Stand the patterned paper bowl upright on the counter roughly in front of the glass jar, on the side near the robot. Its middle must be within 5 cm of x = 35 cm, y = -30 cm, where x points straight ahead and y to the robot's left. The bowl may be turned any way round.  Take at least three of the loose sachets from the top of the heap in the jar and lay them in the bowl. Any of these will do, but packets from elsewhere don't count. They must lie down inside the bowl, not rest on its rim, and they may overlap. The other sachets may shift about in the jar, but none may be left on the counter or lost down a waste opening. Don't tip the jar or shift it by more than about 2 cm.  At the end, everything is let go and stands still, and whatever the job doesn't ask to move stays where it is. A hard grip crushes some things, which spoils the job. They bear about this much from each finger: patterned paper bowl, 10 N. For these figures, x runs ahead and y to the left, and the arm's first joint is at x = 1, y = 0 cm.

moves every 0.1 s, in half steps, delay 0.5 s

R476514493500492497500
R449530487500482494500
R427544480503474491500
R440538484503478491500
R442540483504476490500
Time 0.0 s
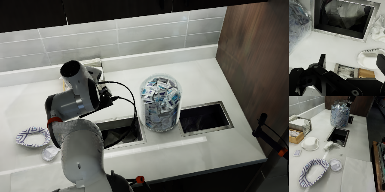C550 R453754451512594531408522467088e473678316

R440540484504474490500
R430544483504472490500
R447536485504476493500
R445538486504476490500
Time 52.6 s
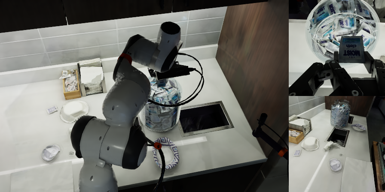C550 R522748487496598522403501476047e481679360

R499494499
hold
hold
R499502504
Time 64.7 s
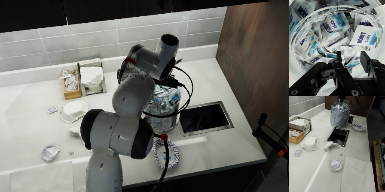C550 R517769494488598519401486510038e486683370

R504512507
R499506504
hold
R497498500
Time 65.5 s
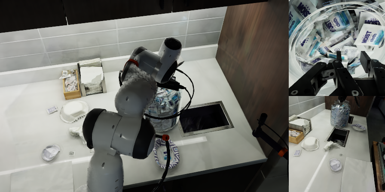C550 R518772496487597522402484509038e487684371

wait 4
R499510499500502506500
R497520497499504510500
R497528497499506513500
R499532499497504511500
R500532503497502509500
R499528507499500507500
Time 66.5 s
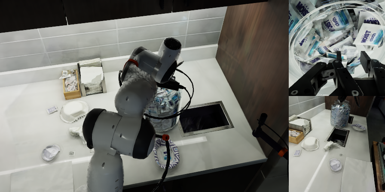C550 R518772496486597522402484509038e487684371

R497526509
R497524509
R499524510
R500520508
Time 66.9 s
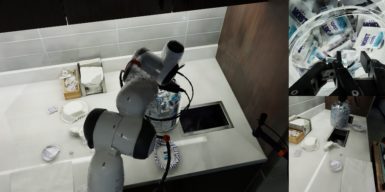C550 R518775495482596522403479512038e488684371

R499516507
R497514506
R499512504
R499512504
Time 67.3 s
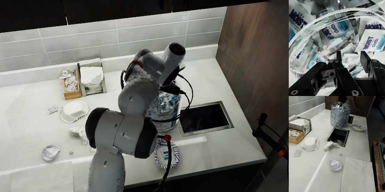C550 R517777495480595522403477512038e488685372

R499512504
R499512504
R499512504
R497512503
R497512503
R497512503
R497512503
R497512503
R497506506501500504500
R495502509504502507500
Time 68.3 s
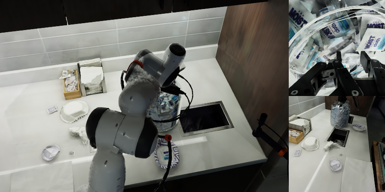C550 R517778496480595522403477512038e489685373

R495504511504502510500
R497506511506502508500
R500508508504502507500
R500510506
R500510503
R500508500
R500504497
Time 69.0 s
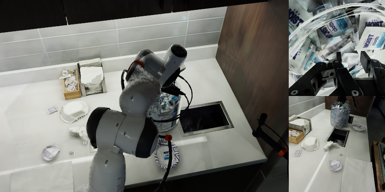C550 R516778497477594524404473512038e489686373

R500504497
R500504497
R500504497
R500504497
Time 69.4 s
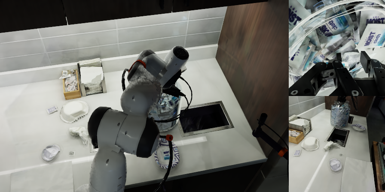C550 R516779498475593526405471512038e490686374

R500504497
R500504497
R500504497
R500504497
R500504497
R500504497
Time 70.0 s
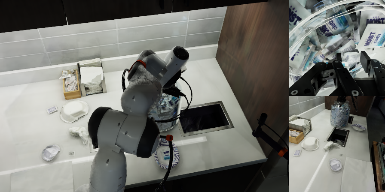C550 R516779498474593526405470512038e490686374

R500504497499498499462
R500504497499498499462
R500504497499498499464
R494504497497498500469
R494504497497498500470
R494504497497498500470
R494504497
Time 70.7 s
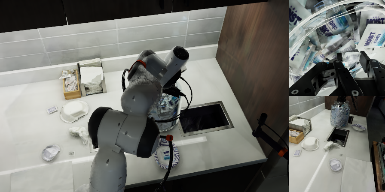C550 R517779498475593527405471512033e490686374

R494504497
R494504497
R494504497
R496490499
R497476500
R503462491494496492490
R507448481491494483490
R512434470484490473490
R516422457478490465490
R519414452471492464490
R520412453467494465490
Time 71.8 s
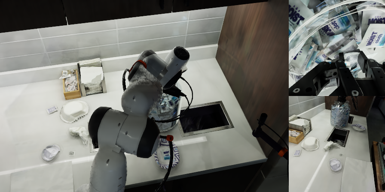C550 R517779498475593527405471512030e490686374

R522398460482496472490
R526388467500498480490
R528372468518500490490
R529358461531498494490
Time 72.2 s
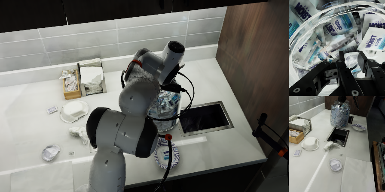C550 R518776495484597519402483507029e489685373

R518386464527500498490
R511420466518500498490
R502454474510502498490
R500472486507502498490
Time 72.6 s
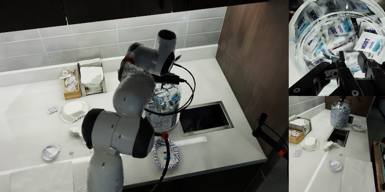C550 R520766491495599512400494503029e486684370

R503476491507502498490
R501474493507502498490
R503472491
R500476492
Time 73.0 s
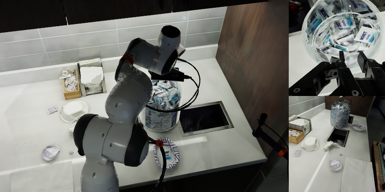C550 R522753488495598521400495501029e482680363

R497486494
R496496499
R496504501
R499506504
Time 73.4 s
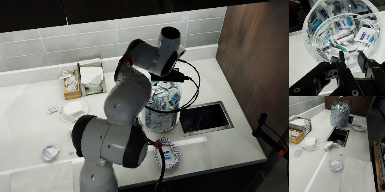C550 R523752488496597523400495501029e481679361

R501506504
R503502506
R503502506
R503502506
